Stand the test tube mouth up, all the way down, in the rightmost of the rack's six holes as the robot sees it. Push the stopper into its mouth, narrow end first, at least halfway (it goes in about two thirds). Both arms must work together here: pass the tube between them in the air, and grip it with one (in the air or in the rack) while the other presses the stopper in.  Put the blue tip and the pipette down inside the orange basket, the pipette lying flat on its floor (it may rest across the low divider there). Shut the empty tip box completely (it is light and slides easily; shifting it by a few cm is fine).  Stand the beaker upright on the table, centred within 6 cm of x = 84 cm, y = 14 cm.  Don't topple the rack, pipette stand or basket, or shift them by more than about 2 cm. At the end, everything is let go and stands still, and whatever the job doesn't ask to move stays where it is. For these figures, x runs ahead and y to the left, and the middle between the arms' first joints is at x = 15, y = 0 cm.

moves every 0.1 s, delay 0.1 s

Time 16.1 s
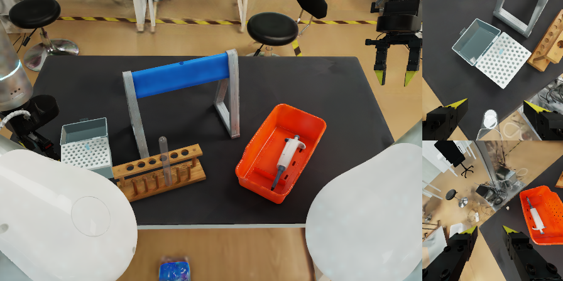C551 R605635402501579439424540551046e610526333 L397685379500600492580496440091e390527308

L456512449489499512500e507495503
L473506471494500508500e504497502
L487502488498500504500e502499501
L496500499
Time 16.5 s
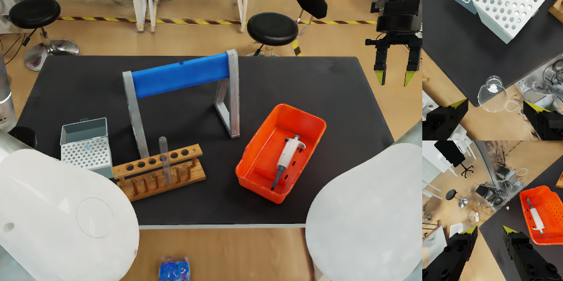C551 R605635402501579439424540551046e610526333 L382689362485597479581500441091e392525309

L498500501
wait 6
L500504500500500500489
L500508500500500500489
L500510499500500499493
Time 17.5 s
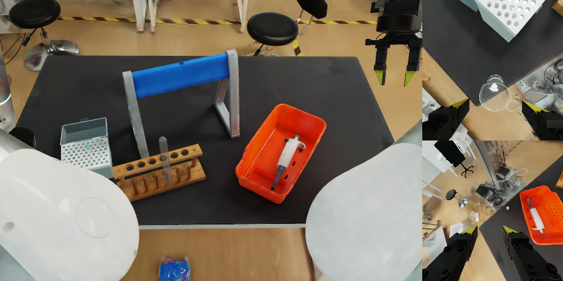C551 R605635402501579439424540551046e610526333 L381690362484597480581501441084e392525310

L500509499
L499508499
L499507500
L500506500
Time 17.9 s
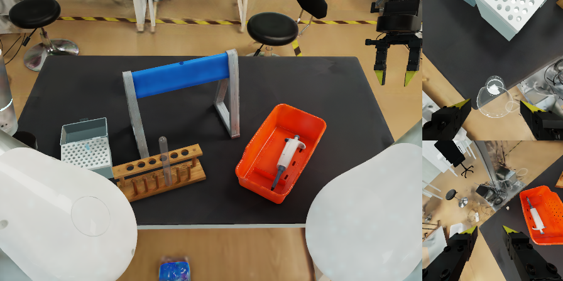C551 R605635402501579439424540551046e610526333 L381693362485597480581500441080e390528312

L500506500
L500506499
L500505499
L500504500
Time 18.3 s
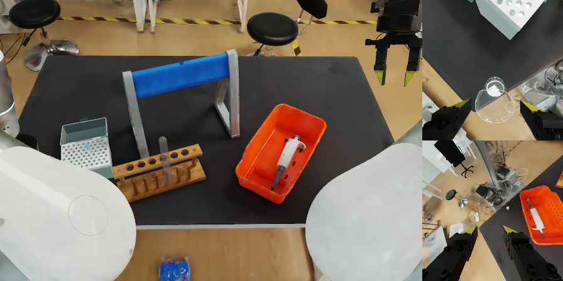C551 R605635402501579439424540551046e610526333 L381695362485597480581500441080e389529313

L500504500
L500505500
L500505499
L500505500
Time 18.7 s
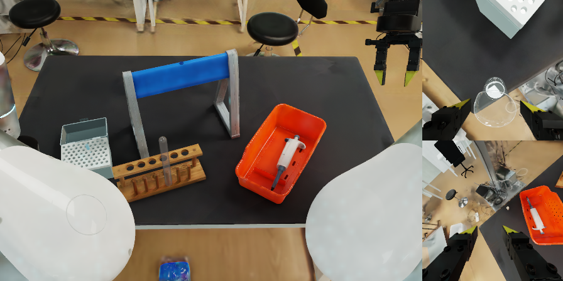C551 R605635402501579439424540551046e610526333 L381697362485597480581500441080e388530314

L499504500
L499504500
L500505499
L500505499
